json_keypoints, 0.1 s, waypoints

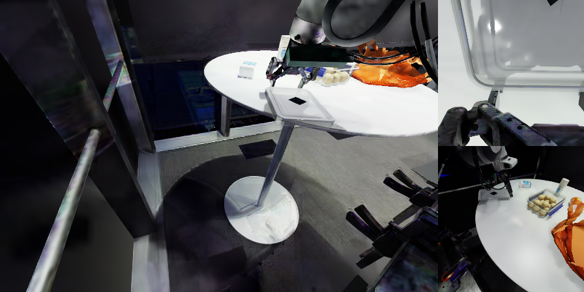R 659 11 7, 25 -20 -95, 58 81 -2, 88. Camera 300 522 226, 63 -44 -64, -54 -84 4
{"arm": {"points": [629.2, 35.0, 120.7, 627.6, -33.1, 8.2, 690.5, 54.1, 5.9]}}

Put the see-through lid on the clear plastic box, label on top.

{"arm": {"points": [593.0, 49.6, 121.8, 587.2, -18.2, 9.2, 659.7, 61.6, 9.0]}}
